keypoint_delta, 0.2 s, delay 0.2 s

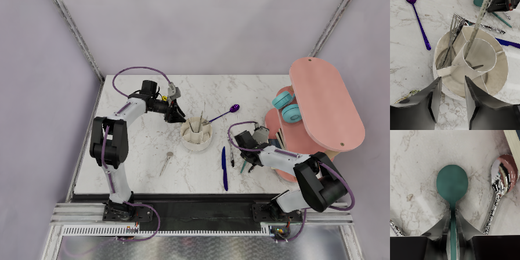R 251 938 410, 28 77 57, 89 1 -45, 7. L -59 816 536, 93 36 3, 12 -24 -96, 30. Camera 956, -1 87 50, 100 1 0

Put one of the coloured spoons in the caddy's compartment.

R482447494486483520476484532 L437487367472563581417570565
